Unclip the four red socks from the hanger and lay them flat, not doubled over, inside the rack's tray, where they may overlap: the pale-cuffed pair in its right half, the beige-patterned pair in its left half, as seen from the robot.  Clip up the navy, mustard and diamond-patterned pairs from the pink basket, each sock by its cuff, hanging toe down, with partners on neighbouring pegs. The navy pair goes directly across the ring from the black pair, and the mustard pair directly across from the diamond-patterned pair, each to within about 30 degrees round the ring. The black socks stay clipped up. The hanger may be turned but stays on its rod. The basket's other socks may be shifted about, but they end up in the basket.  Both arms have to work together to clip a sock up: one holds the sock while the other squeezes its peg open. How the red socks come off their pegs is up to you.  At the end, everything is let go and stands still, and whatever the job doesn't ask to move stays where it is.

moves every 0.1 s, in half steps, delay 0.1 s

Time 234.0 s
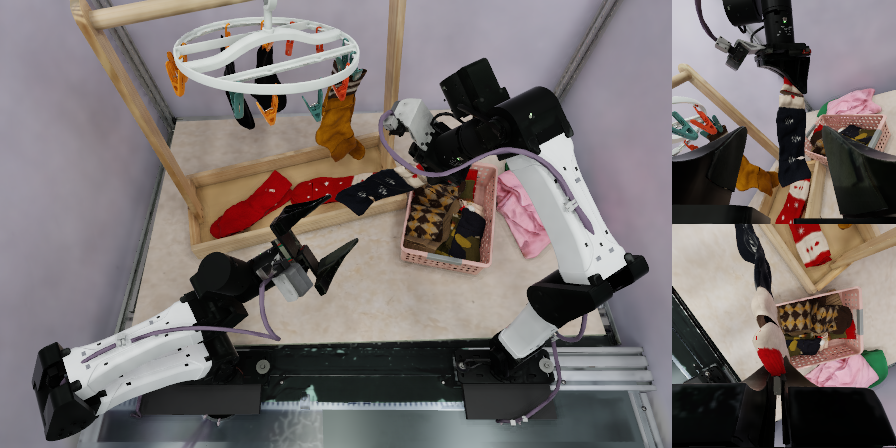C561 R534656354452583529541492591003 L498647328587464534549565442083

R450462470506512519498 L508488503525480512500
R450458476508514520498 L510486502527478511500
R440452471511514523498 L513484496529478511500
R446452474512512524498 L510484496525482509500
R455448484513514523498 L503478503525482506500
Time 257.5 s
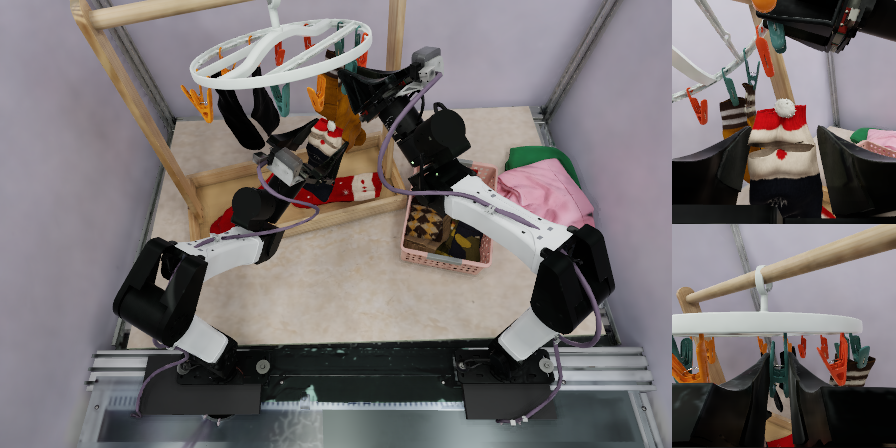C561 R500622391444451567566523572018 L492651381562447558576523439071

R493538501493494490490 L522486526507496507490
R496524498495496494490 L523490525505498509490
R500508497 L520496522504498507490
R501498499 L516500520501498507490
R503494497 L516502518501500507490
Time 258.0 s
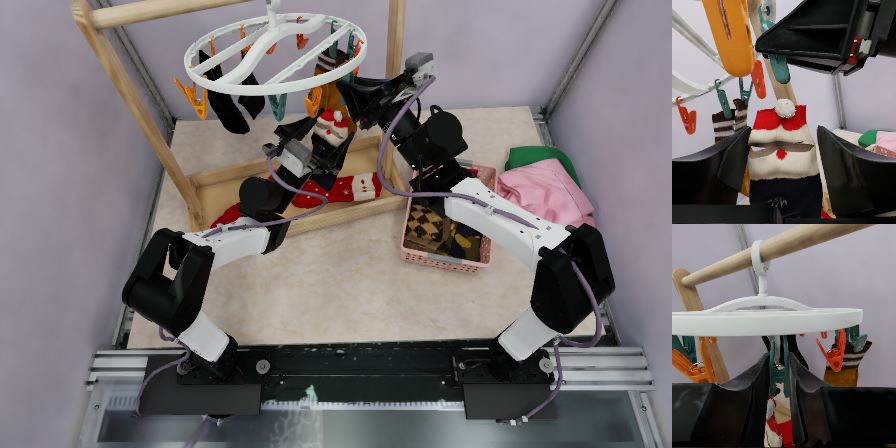C561 R499628391440456567565522573018 L496649385563447557576527441071

R503494497 L518498516501500507490
R503494497 L518496516503500506490
R503494497 L517500512503500506490
R503494497 L512502507
R503494497 L508502503
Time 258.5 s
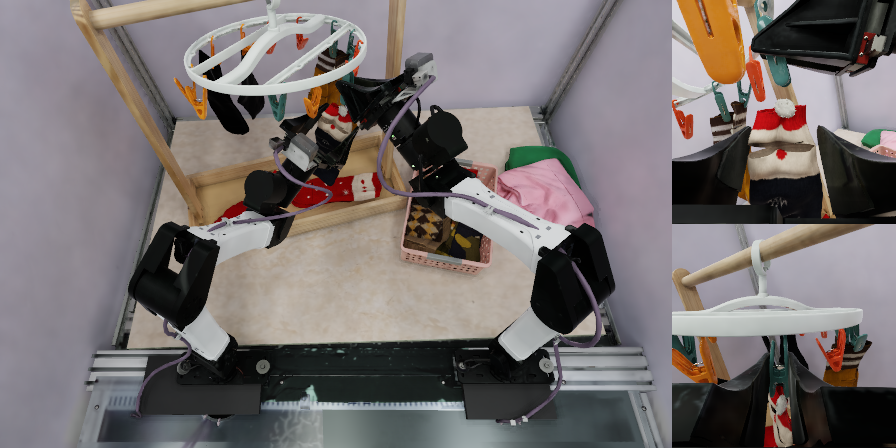C561 R499628391440456567565522573018 L497649388563447557576528442071

R504494499 L507498502
R503494497 L506496500
R501494499 L506496500
L506498500
L504500499
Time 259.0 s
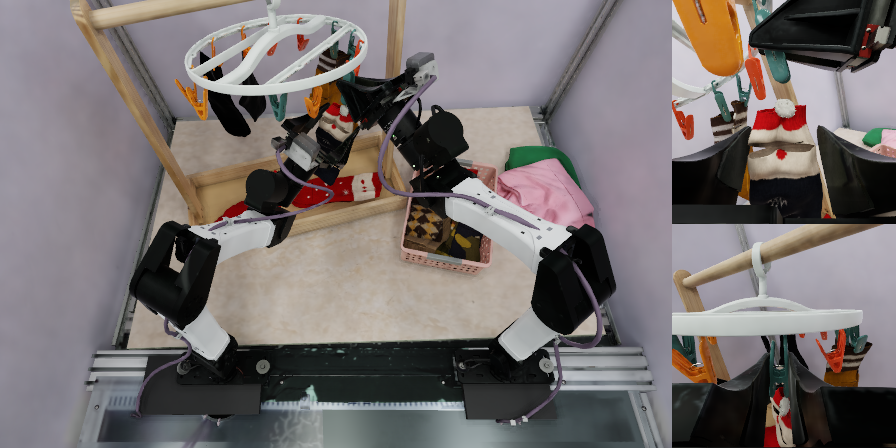C561 R499627391440456567565522573018 L498649388563448557576529442071

hold
hold
hold
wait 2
L499486493499504501490
L498476489499508501490
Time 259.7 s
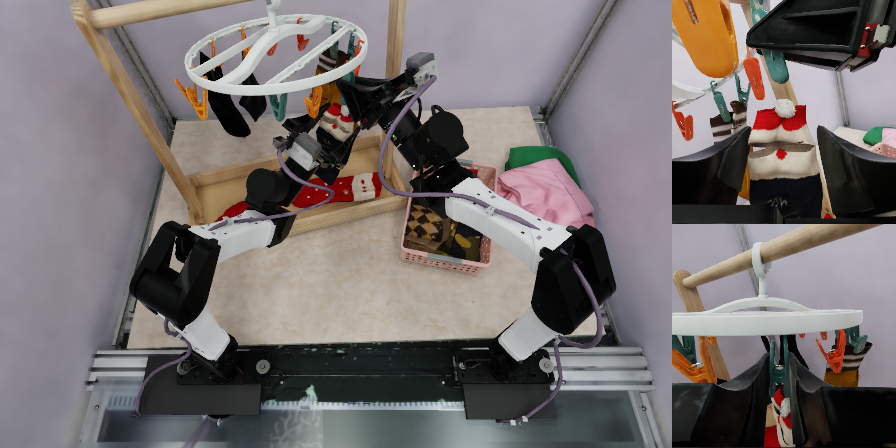C561 R499627391440456567565522573018 L498649388564448557576530442071

L498474489497508500490
L493470487500506497490
L492468486502504496490
L492474488503502494490
L490476490502502496490
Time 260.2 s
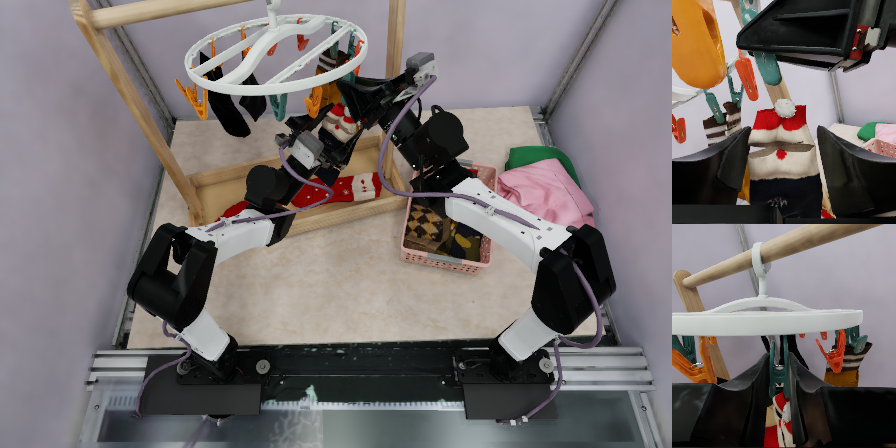C561 R499627391440456567565522573018 L500649387567451556573531439071

L490474490503502494490
L490476490503502494490
L492480494
L494492500
L496498501
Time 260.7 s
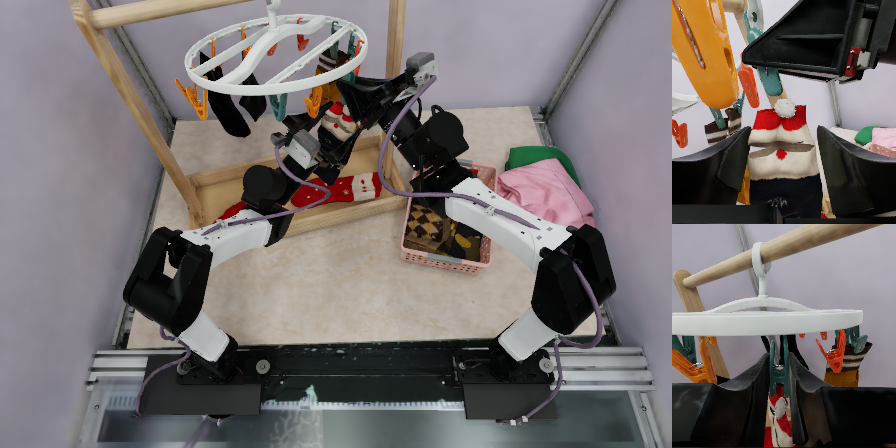C561 R499627391440456567565522573018 L499646386567449554573530438071

L496500504
L496500504
L497500503
hold
hold
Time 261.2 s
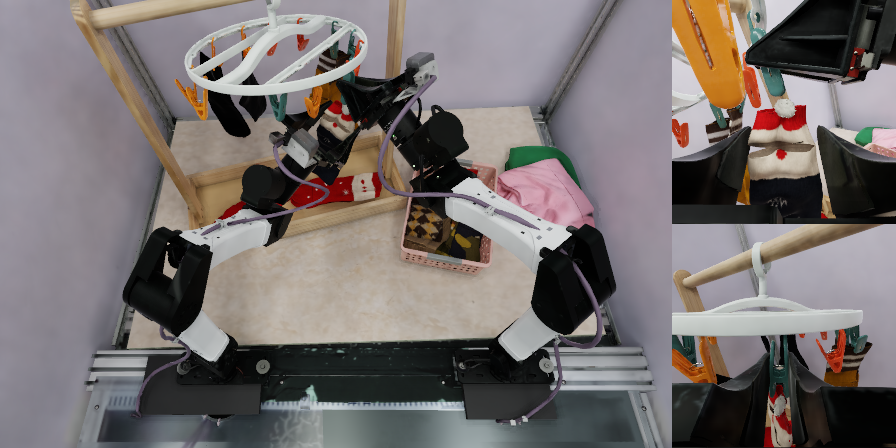C561 R499627391440456567565522573018 L499646386567449555573530438071

hold
L501494499
L504488499
L504484499
L509480497
L513476496
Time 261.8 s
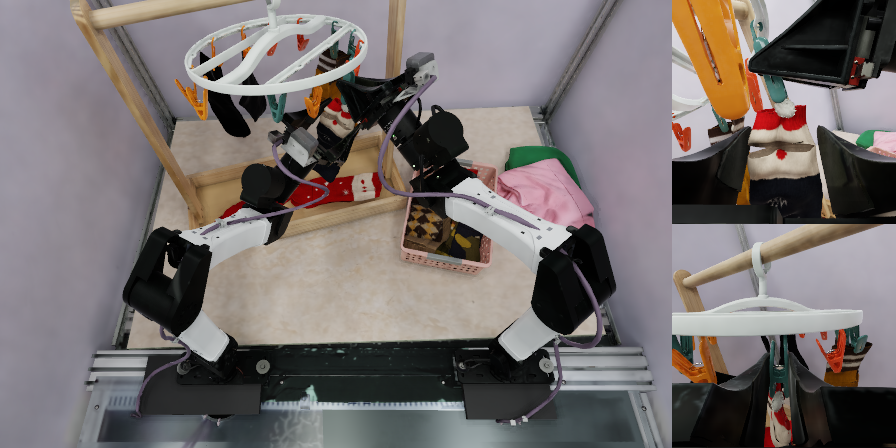C561 R499627391440456567565522573018 L499644386566447553573530439071

L517470498
L514476498
L510486496
L510502496494498503490
L509506497494498503490
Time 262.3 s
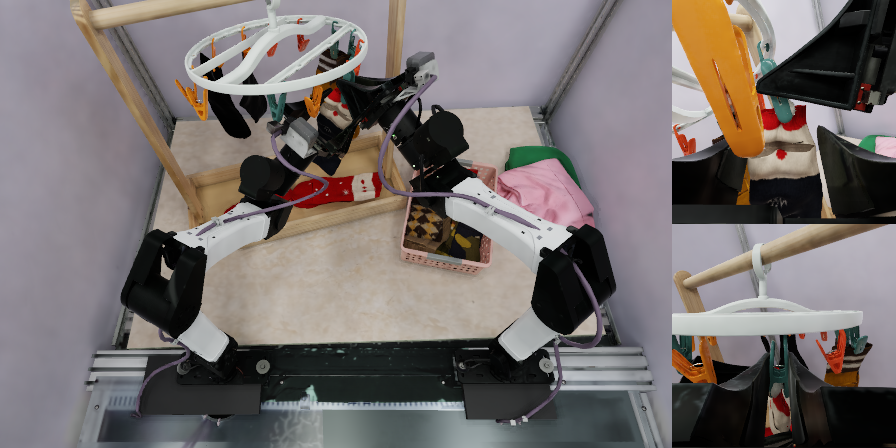C561 R499627391440456567565522573018 L499639387566447553573530439071

L507504496
L506504497
L504502499
hold
L500504503
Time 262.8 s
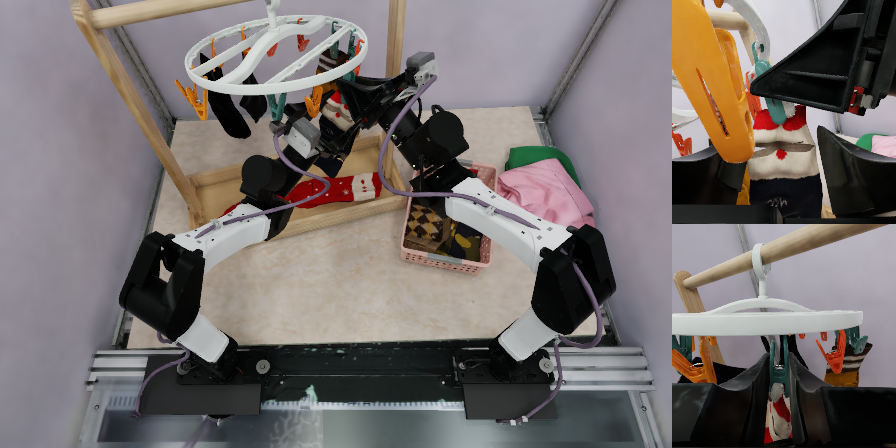C561 R499627391440456567565522573018 L500639386566449554573529438071

L500504503
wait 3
L501498499
L501496499
L501496499
L501496499
R499500499500500500514 L500496500
R496500496500500500509 L500496500
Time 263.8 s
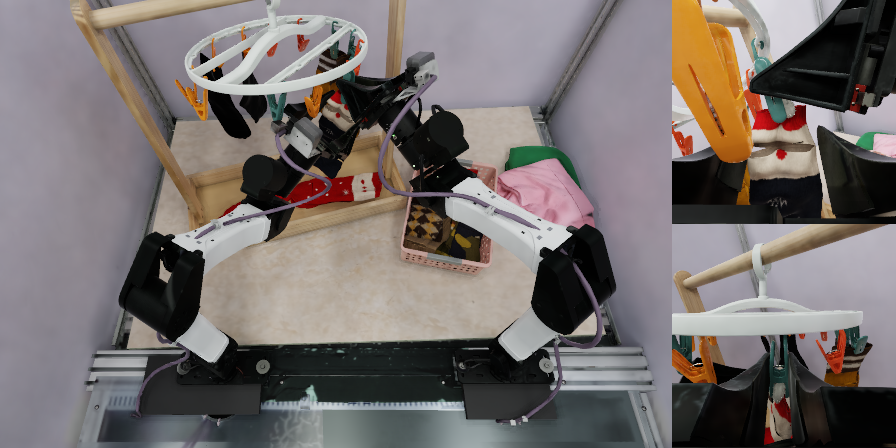C561 R499627391440456567565522573018 L500640386566449555574529439071

R495500494500500500522 L500496500
R496498496500502500512 L499496499
R499498496500502500510 L500494497
L500496497
L499496499
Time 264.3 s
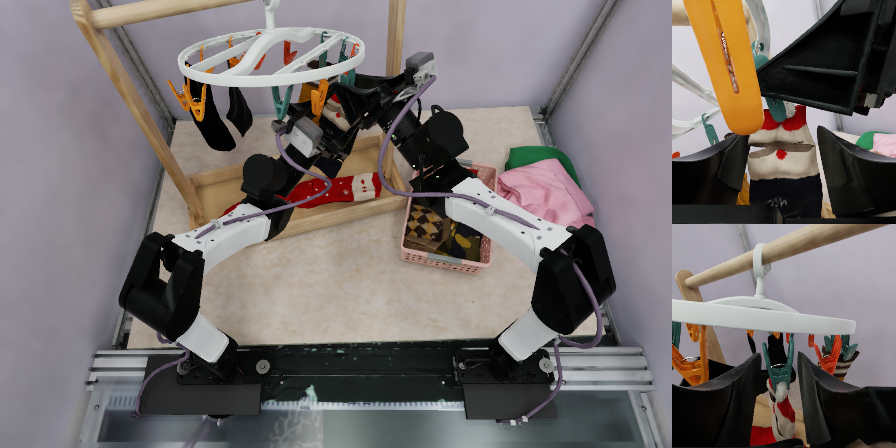C561 R499627391440456566564522573040 L501640386566450556574529439071

hold
R499504496 L499502499
R500510497 L499508499
R500516497 L499516499
R501522499 L499520499
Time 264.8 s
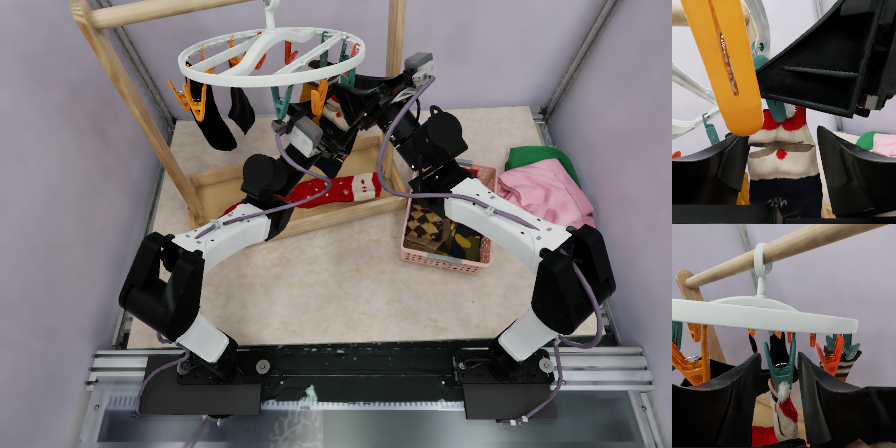C561 R499627390440456566564523573040 L501640386566450555574529439071

R501522499 L499520499
R501522499 L500522500
R501520499 L500524500
R501518499 L501526501
R501514499 L501528501
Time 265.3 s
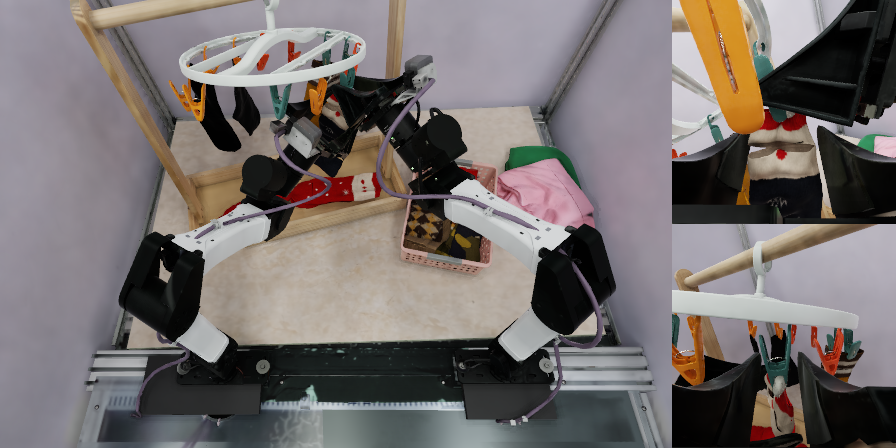C561 R499629390440456567565522573040 L500639386566448555574530439071

R501506499 L501528501
L503528503
L503524506
L504520507
L504516507
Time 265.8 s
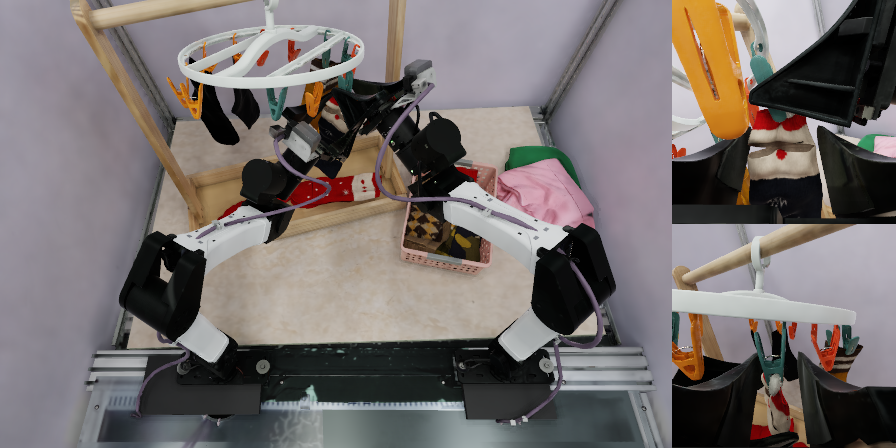C561 R499630390440456567565522573040 L500640385566447554574530440071

L503514506
L503510503
L501506501
L501504501
L501504501
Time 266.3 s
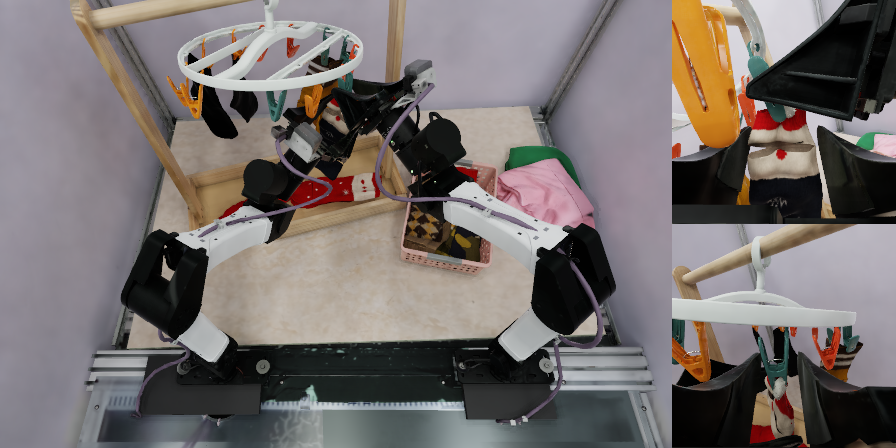C561 R499630390440456567565522573040 L500641386566448555574530439071

L501504501
L501504501
L501504501
L501504501
L501504501
L501504501
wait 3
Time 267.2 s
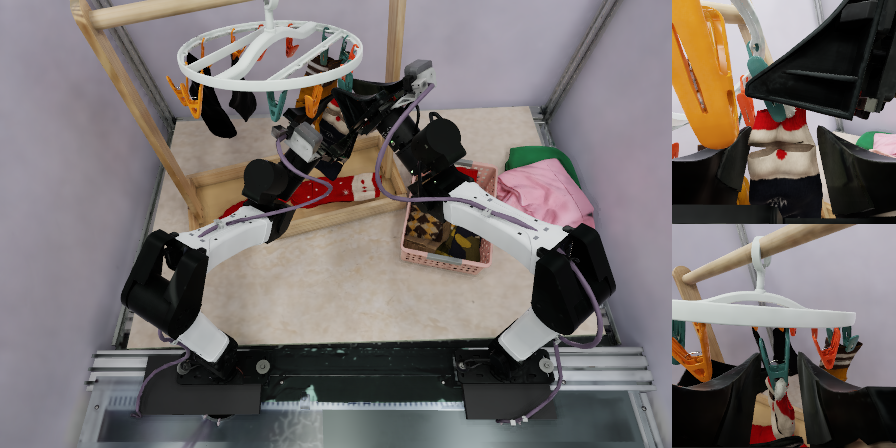C561 R499630390440456567565522573040 L500642386566449555574530439071

hold
hold
hold
hold
R497506500500500500511 L500498500500500500514
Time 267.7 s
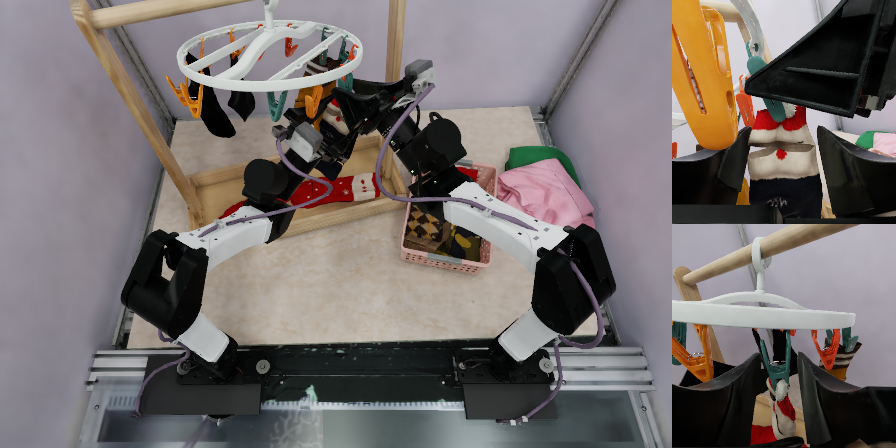C561 R499630390440455567565522573040 L500642386566449555574530439071

R496508498500500500511 L500498500500500500513
R512518481500500500508 L500498500500500500512
R529520464
R544520453 L485516481
R551502449507502504500 L470538465
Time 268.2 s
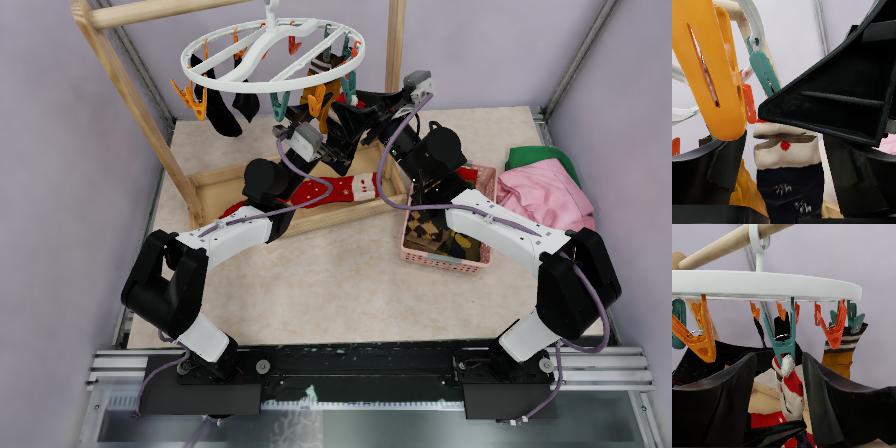C561 R501637386439460568565523572050 L501643386566450556573529439084

R541492465508502506500 L467534462
R540504479497506500507 L462500436504510493500
R541516489486512494507 L457460419506518486500
R541528494479514489506 L455450411505520485500
R544538497474518486508 L456450404499524484500
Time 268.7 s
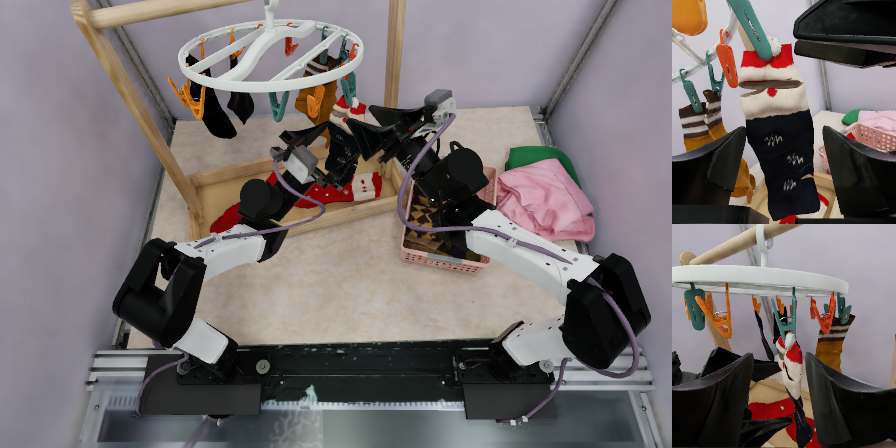C561 R508636379440460569566524571056 L497655379570457557570526434084

R544550503469518482507 L465462404493528487500
R542566507465520480505 L469480406485532490500
R544572509463520478508 L471492407479534492500
R545574507461520476508 L472500406475536494500
R545572504463520478506 L475508409473534495500
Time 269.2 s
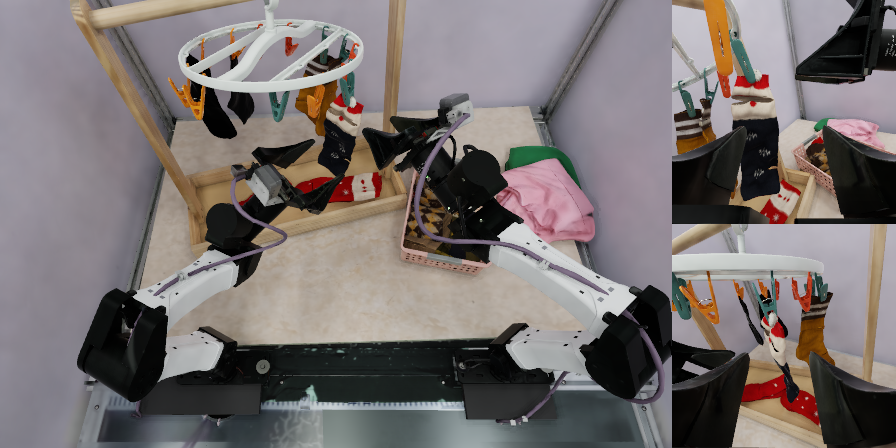C561 R516640375444475579574528561067 L489649361575454547560519423084

R548568504463520478507 L476510407472534496500
R549562503464520479507 L476512407470536498500
R549554503465520480505 L477514412470536498500
R557548499462522480508 L485516440475526499500
R562542496461524482507 L497518467480518499500
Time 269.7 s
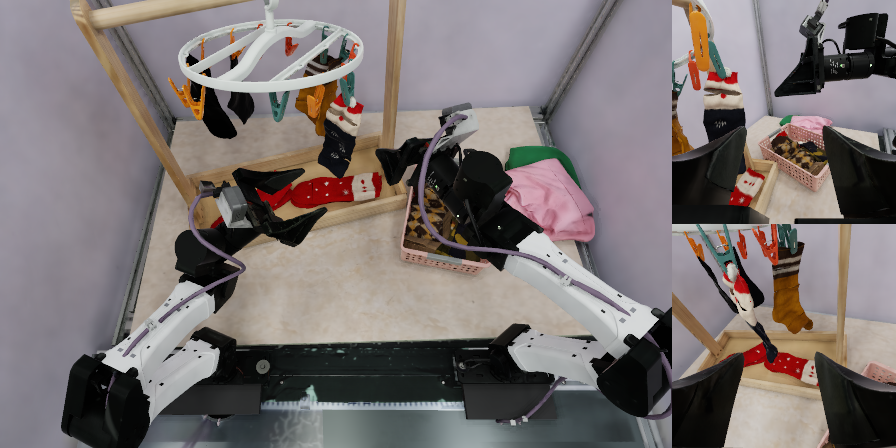C561 R524653373450501587583528548077 L483648344582456537545509411084

R570542492458528482509 L503518492484510501500
R575548490455528479500 L501516501487506501500
R574556488454530477500 L500512503490502501500
R575560487451530477500 L497508503492500500500
R576562484451530477500 L497506503
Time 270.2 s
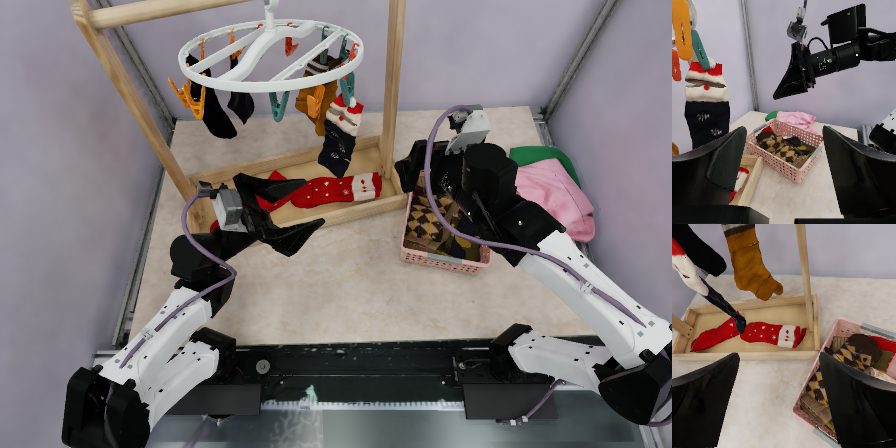C561 R535661369464528589592525529086 L484649341584459535539503408084

R576562484451530477500
R577566486450530476500 L497498500
R576566484450530476500 L497494500
R570560484454528477500 L497494500
R563550485460526480500 L499496501
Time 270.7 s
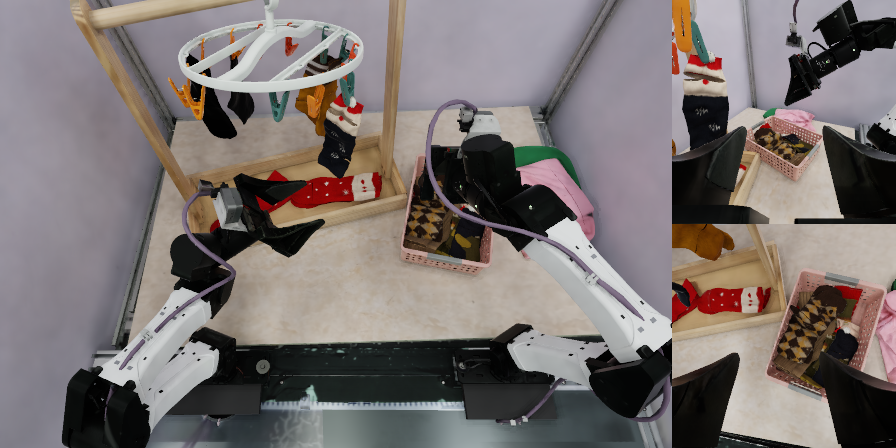C561 R550672365485558580599515507086 L483650341584460536539501408084

R553540486467522482500
R538524494478518488500
R533518497482516489500
R530512502485516492500
R530508505488516493500
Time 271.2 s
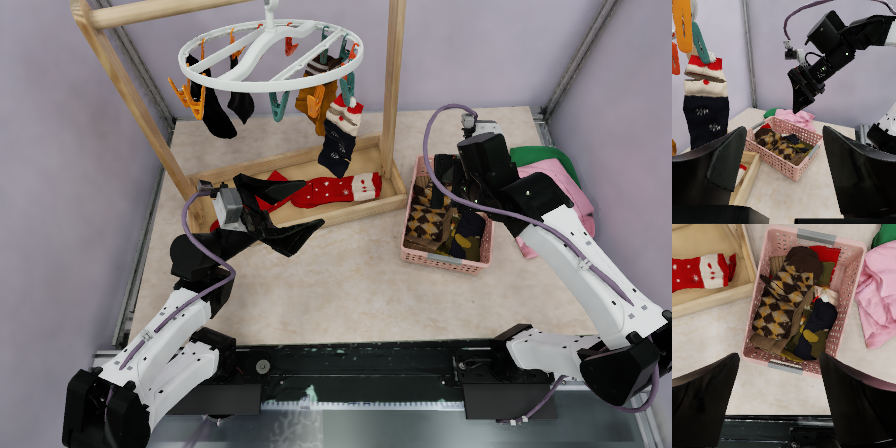C561 R556678361496570571600507499086 L483650341584460536539501408084

R527508508489516494500
R524506505489514494500
R522504506489514494500
R522504509490514493500
R520504509492512494500
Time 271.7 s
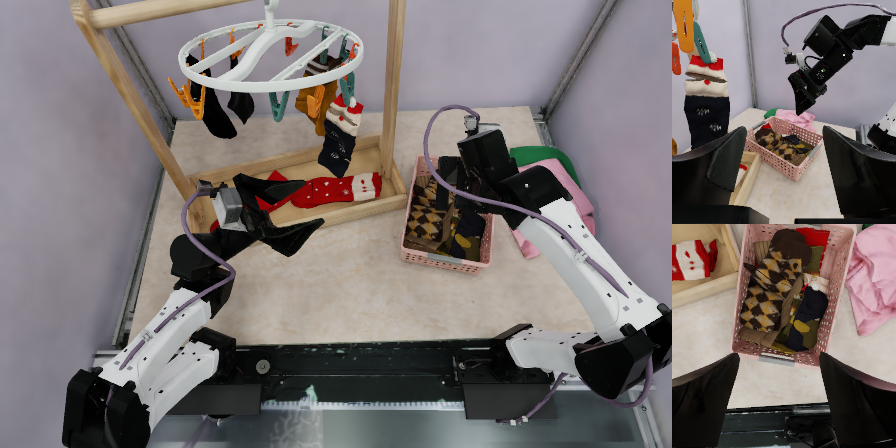C561 R559681359501576565600503495086 L483650341584460536540500408084

R517502509496510496500
R514496512499510499500
R509494513501510499500
R508492514501508499500
R508492514501508499500
R508494514500508500500
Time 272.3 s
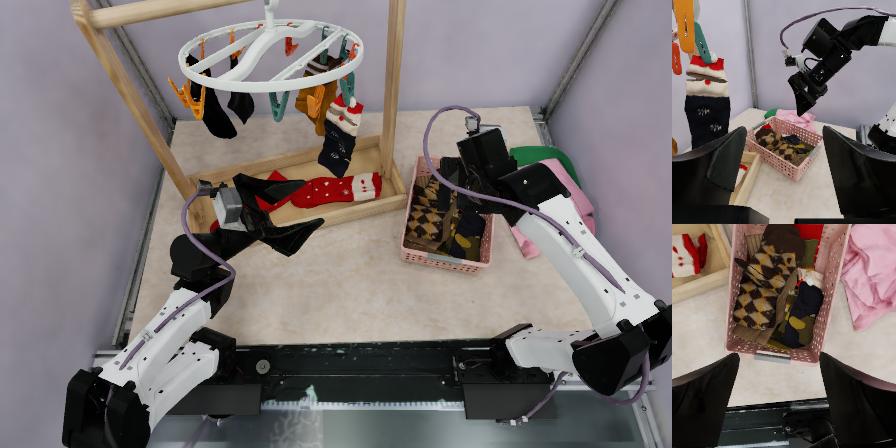C561 R561682359504577563600500493086 L483650341584460536540500408084

R507494513500508500500
R504496510
hold
hold
hold
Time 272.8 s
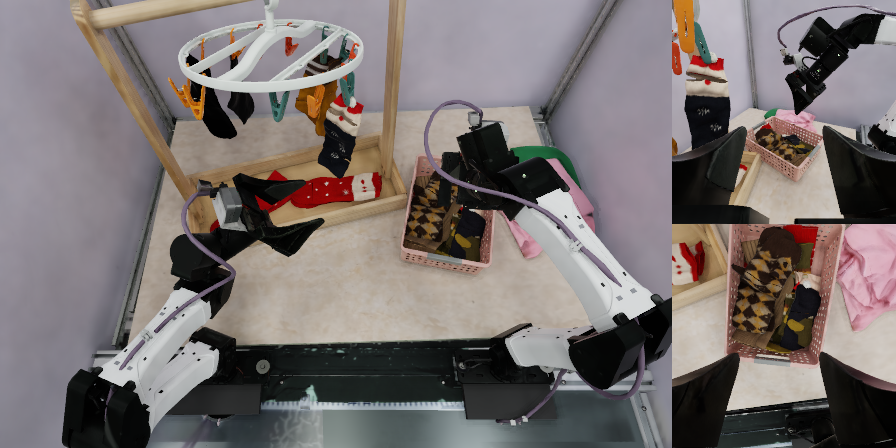C561 R561681361506577563599500489086 L483650341584460536540500408084

hold
R508510509494484497500
R515520519489470494500
R519530526483454491492
R512536530480442491492
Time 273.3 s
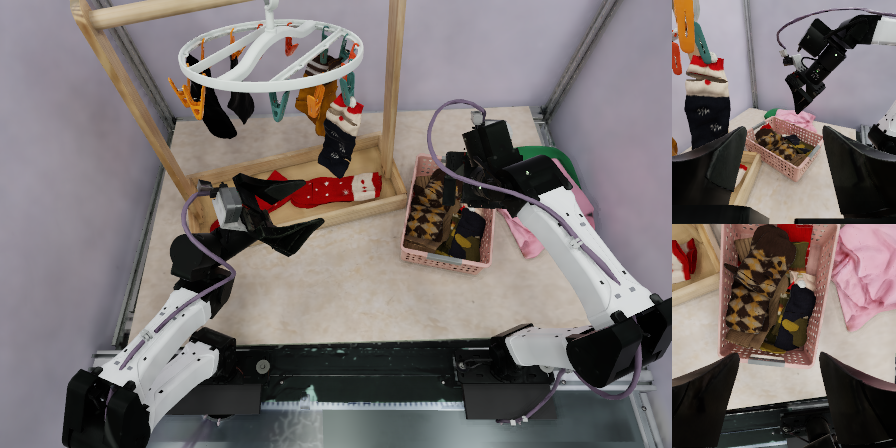C561 R566683362507580559600497493085 L483650341584460536540500408084

R503534533480434494490
R502528537482430495495
R500526538483430497492
R500528535483428497495
R502532528482428495492
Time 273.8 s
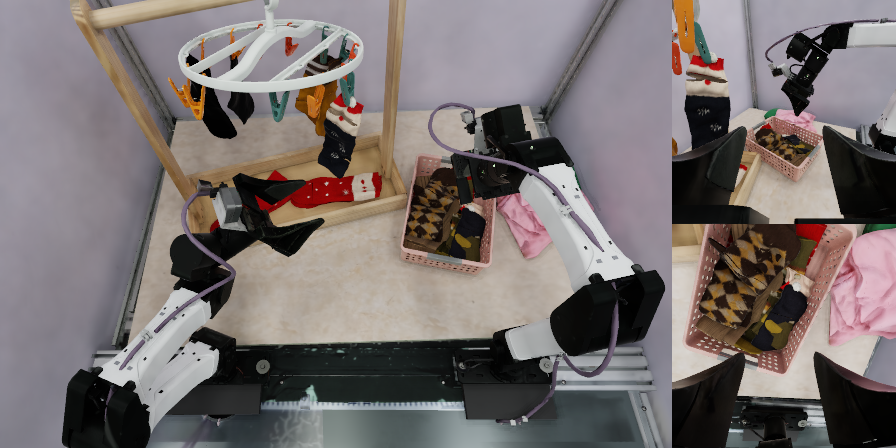C561 R571689369495588547597493524071 L483650341584460537540500408084

R505534523479430495495
R506534521479430495494
R508534520477430496500
R508536517477430496500
R507536516476432498500
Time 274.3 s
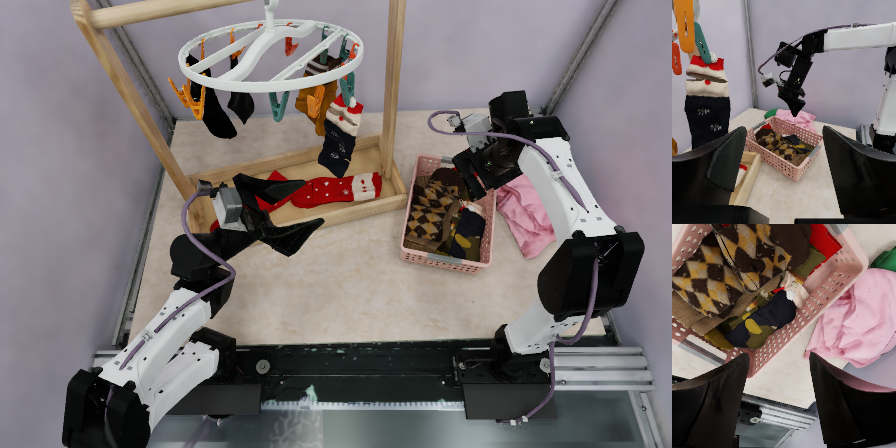C561 R576695376488593534585492552065 L483650341584460537540500408084

R508536514476432498500
R509536513475432499500
R511536512473434498500
R511536509473434498500
R510536507472434499500
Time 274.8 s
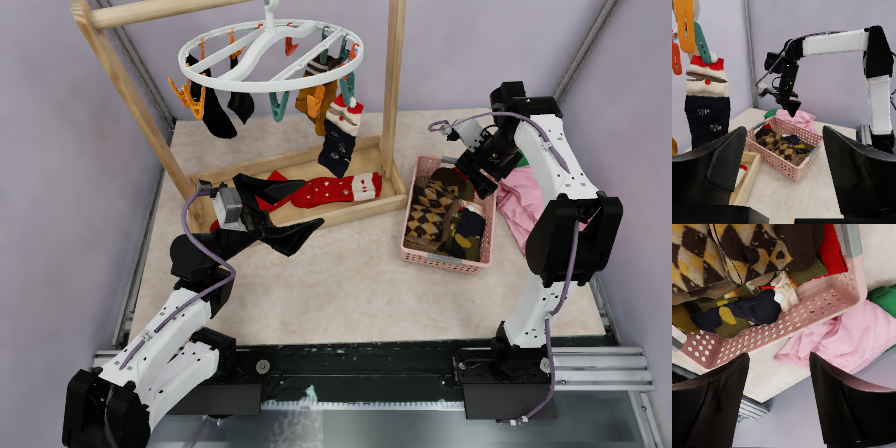C561 R581701383486598516563496578065 L483650341584460537540500408084

R510536505472434499500
R514538503470436498500
R514540500470436498500
R509552492472452499500
R503558483476466503500
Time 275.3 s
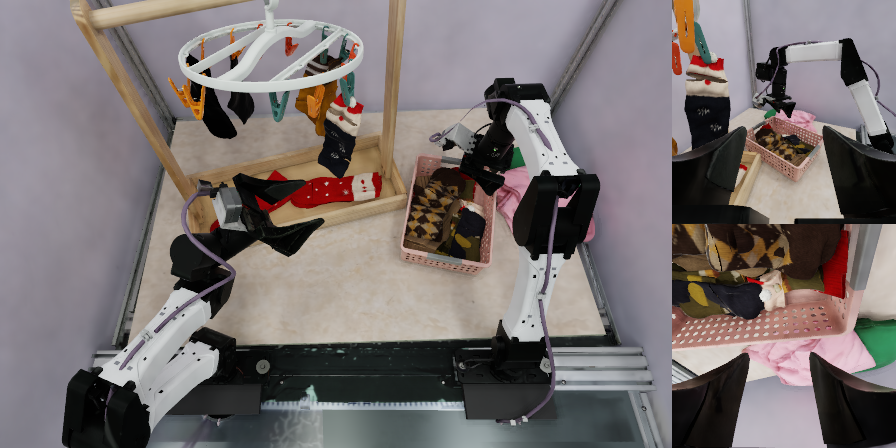C561 R585709390488599498532505595065 L483650341584460537540500408084

R499556476480480505500
R495550477484488507500
R492552477486492505500
R492552480486492505500
R491548481487494507500
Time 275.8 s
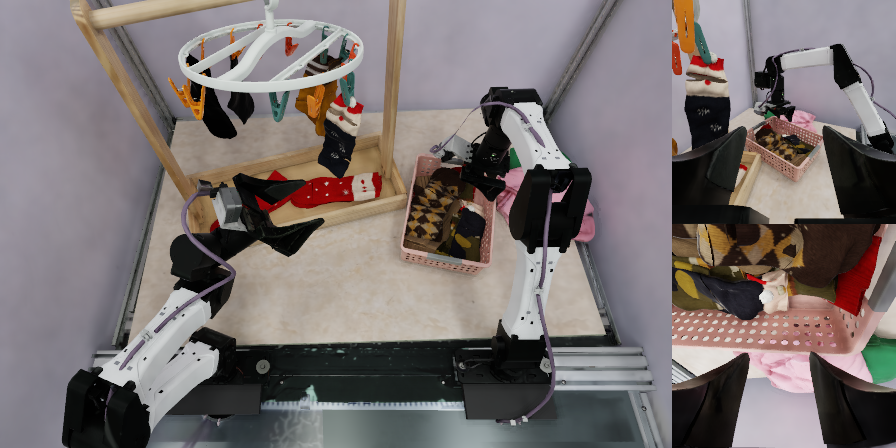C561 R586716389489599491526511596065 L483650341584459536540500408084

R489544483487494507500
R489540483490494507500
R489540480488494508500
R489540480487494507500
R489534480488496508500
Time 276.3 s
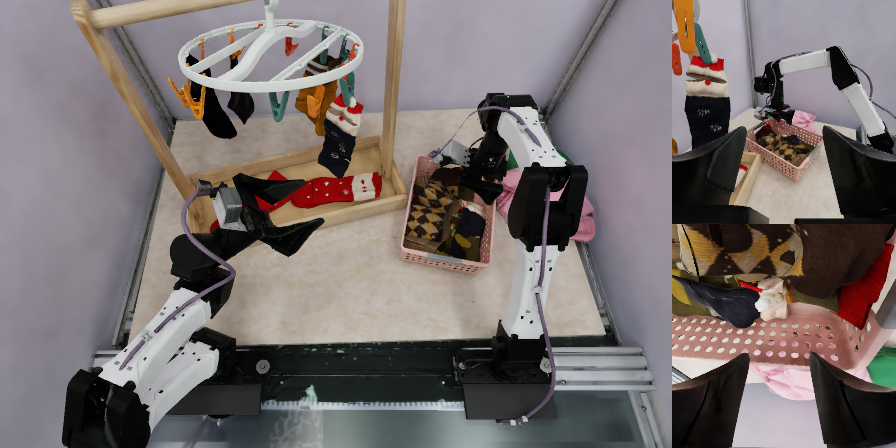C561 R586719389489599491525512596065 L483650341584459536540500408084

R489530480490496507500
R491524478490496507500
R491520478490496507500
R489518477490496507500
R489518477490496507500
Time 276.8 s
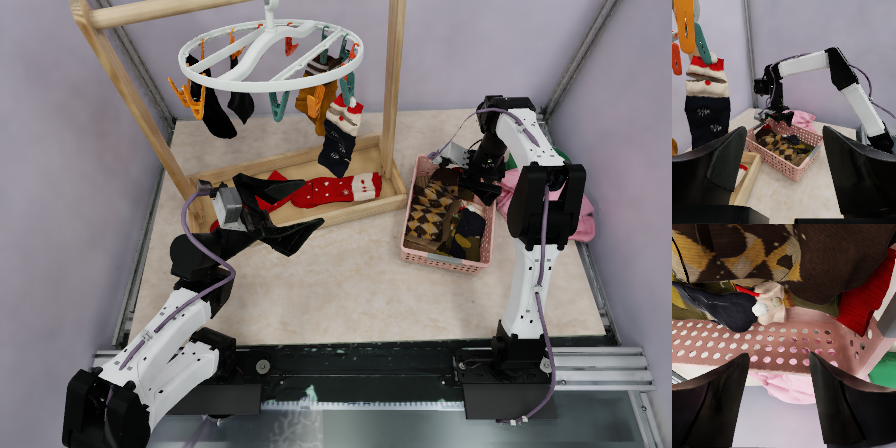C561 R586721389490599490525512596065 L483650341584459536540500408084

R489516480490496507500
R491508487493496507500
R490504493497498506500
R493502493
R496502493
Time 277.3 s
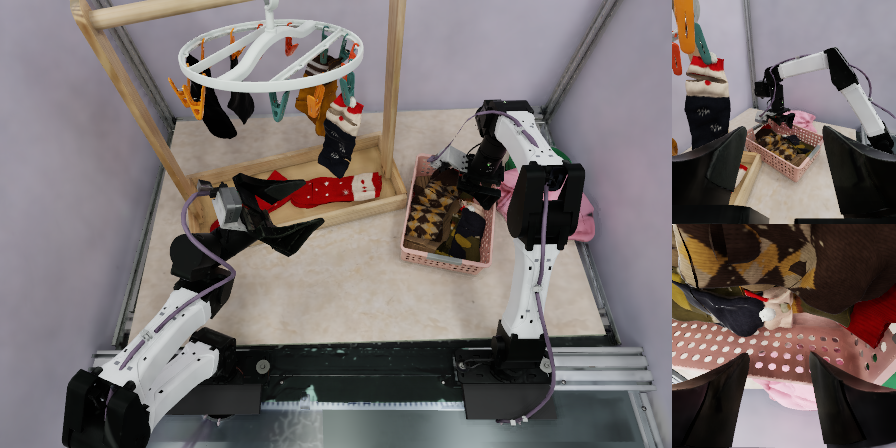C561 R585724387487598487523516596065 L483650341584459536540500408084

R499498496
R500498497
hold
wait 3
R496502490
R494506481
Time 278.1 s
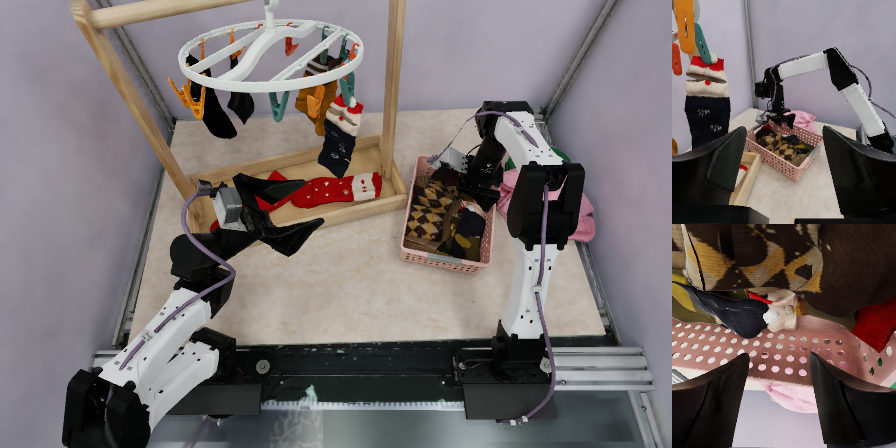C561 R585724387487598486523517596065 L483650341584459536540500408084

R495504483
R496490501508500500500
R498488518516502499500
R498500521516502499500
R498512518513502499500
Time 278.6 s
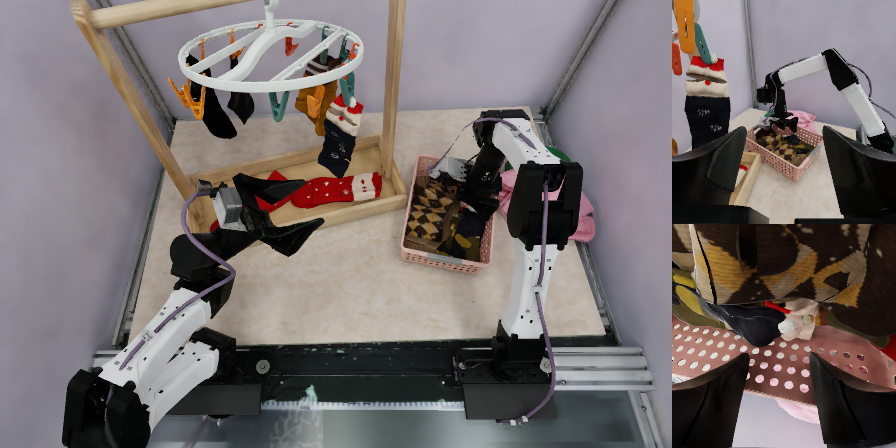C561 R585728382487597480523523595065 L483650341584459536540500408084

R498520518513502499500
R499522520513500499500
R499522520513500499500
R499518520513500499500
R499512520511502498500
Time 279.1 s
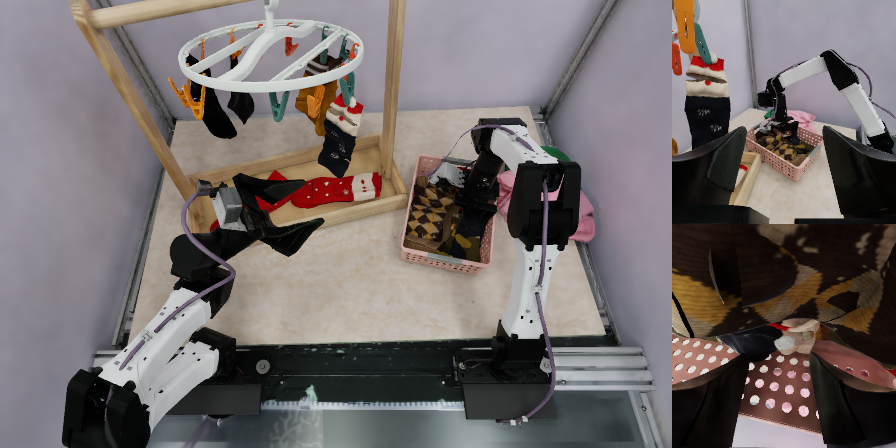C561 R584733382486597481523522595065 L483650341584459536540501408084

R499510520510502499500
R499510520510502499500
R501514518510502499500
R499520517507502499500
R499518517507502499500
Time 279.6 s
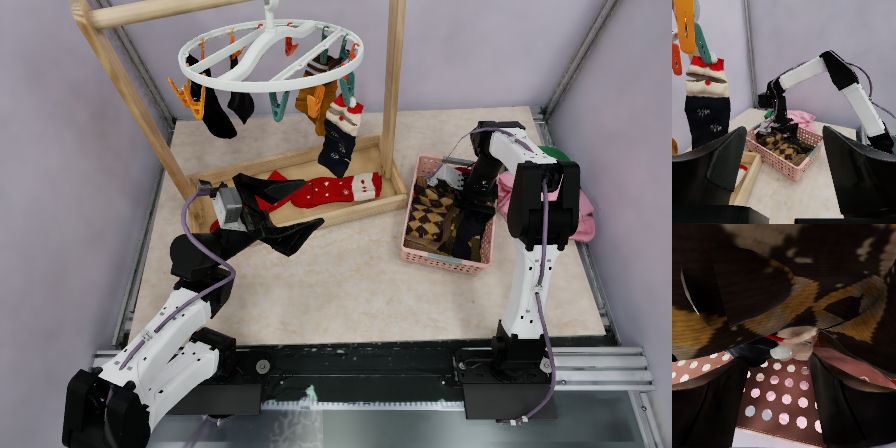C561 R584735382486597482523521595065 L483650341584459536540501408084

R498516516507500499500
R499516517507500499500
R498516516507500499500
R501516516507502499500
R501516516507502499500
R501516516507502499500
R498514516507500499500
R498514516507500499500
R498514516507500499500
R501514516507502499500
R501514516507502499500
R501514516507502499500
R499514517507500499500
R498514516507500499500
R498514516507500499500
R500506514504502499500
R501498513503502497500
R500490511500500497500
R500480511
R501482518492500497500
R501484524484500498500
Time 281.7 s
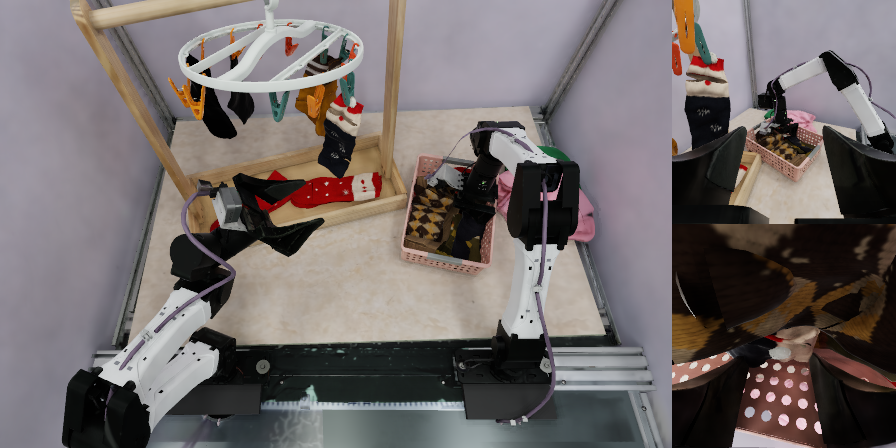C561 R584735383486597482523521595065 L483650341584459536540501408084

R501486518486500500500
R500490500487500498500
R502494487490500498500
R500498494
R500504500
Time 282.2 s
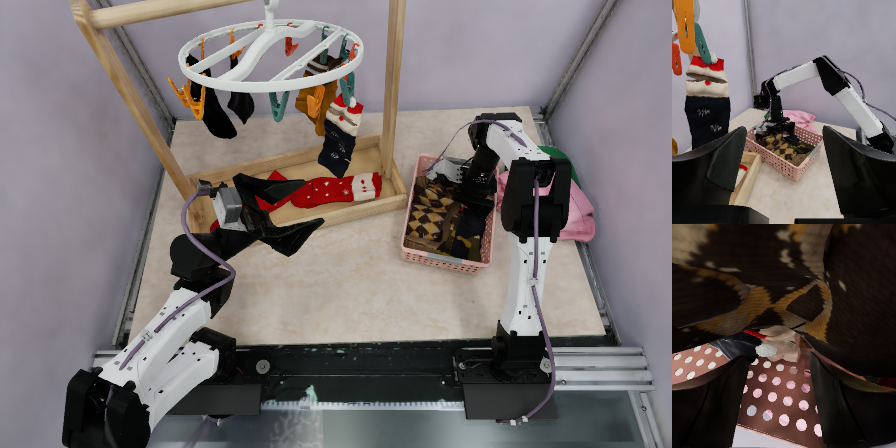C561 R584735385486596476523527594065 L483650341584459536540501408084

R500508500
R500514500
R500518500
R500518500
R500516500
R500516500
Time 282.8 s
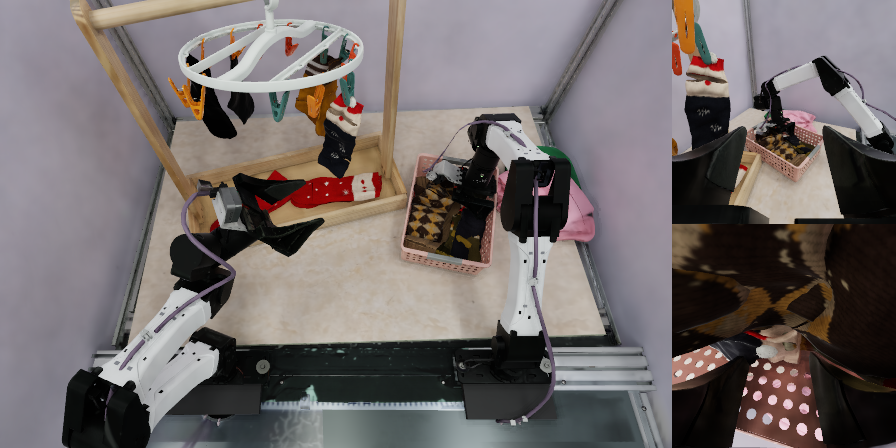C561 R584736385486596476523527594065 L483650341584459536540501408084

R500516500
R500516500
R500516500
R500514500
R500514500
R500514497
R500514497
R500514497
R500514497
R500514497
R501514499
R501514499
R500516497513500496500
R500518497526500495500
R499516499526500495500
R495516510520500498500
R495518515509502497500
R497518511
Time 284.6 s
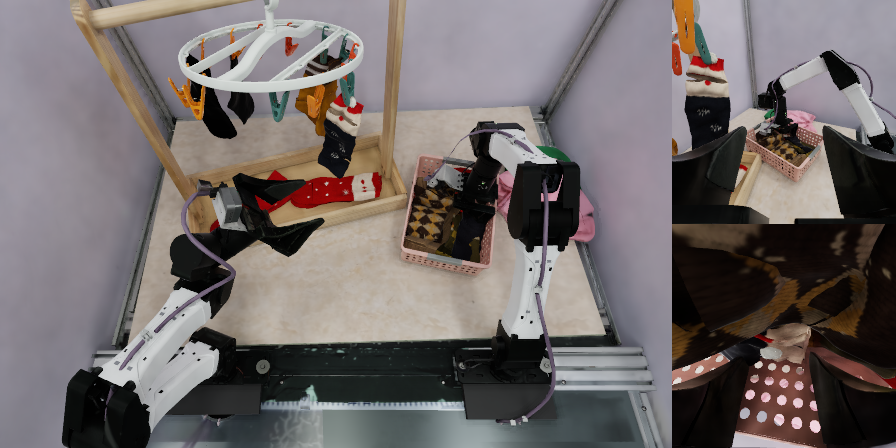C561 R585736383488598485523518596065 L483650341584459536540501408084

R497518511
R495518513
R495516513
R495516513
R495516513
R495516513
R495516513
R495516513
R495516513
R495516513
R495516513
R494504511499500501500
R490492510491500503500
R490498510493500501500
R490504510
